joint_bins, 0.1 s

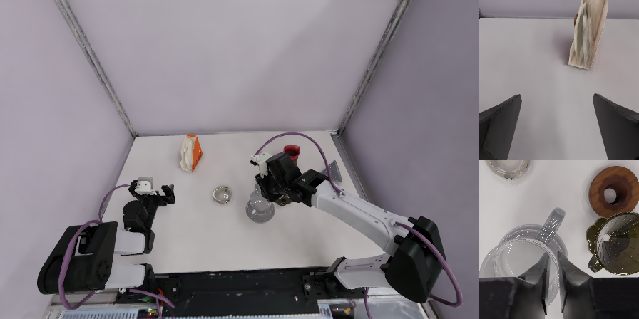R joints 38 78 62 -33 0 1, 276 -90 156, 52 40 -75, 60 -80 0, 9. L joints 4 81 6 73 6 -1, 341 315 113, 100 -2 -4, -2 -100 3, 86. Camera -118 1 808, 65 0 -76, -2 -100 -1

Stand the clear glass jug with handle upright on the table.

132 129 119 137 128 129 0 128 128 128 128 128 128 255
